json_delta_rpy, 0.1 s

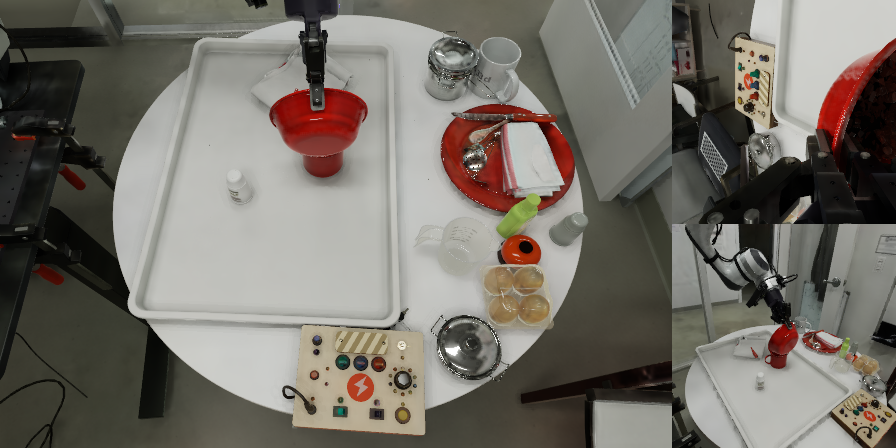R 643 30 229, 0 -72 -69, 0 69 -72, 7. Camera 643 -440 741, 2 45 -89, 100 -7 -1

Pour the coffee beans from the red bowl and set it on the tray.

{"arm": {"position": {"x": 0.2, "y": 4.6, "z": 0.5}, "rotation": {"roll": -1.7, "pitch": 0.0, "yaw": 0.0}, "grip": 0.00}}
